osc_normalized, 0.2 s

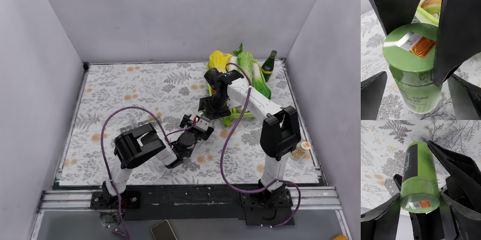R 320 -65 131, 7 17 -98, -95 -29 -12, 48. L 329 -47 76, 92 -40 -4, -40 -89 -23, 82. Camera -188 20 950, 51 2 -86, -1 -100 -2

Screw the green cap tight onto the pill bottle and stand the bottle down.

[-0.005, -0.001, -0.004, -0.003, 0.009, -0.002, 0.91, 0.000, 0.000, 0.000, 0.006, -0.005, -0.002, -0.77]
